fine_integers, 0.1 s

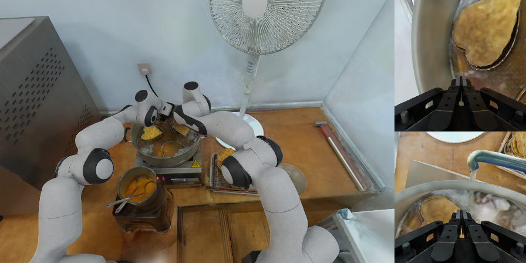R 739 -49 312, 16 4 -99, -95 -25 -16, 2. L 821 82 314, 41 -30 -86, -74 44 -51, 1. Camera -58 -64 1201, 63 -2 -77, -6 -100 -3
73874,-4889,31234,-23813,18370,-1464,152,82109,8192,31391,-13775,24759,-7111,134

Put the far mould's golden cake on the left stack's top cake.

73985,-4863,31342,-23790,18390,-1465,10,82364,8039,31474,-13791,24716,-7250,43
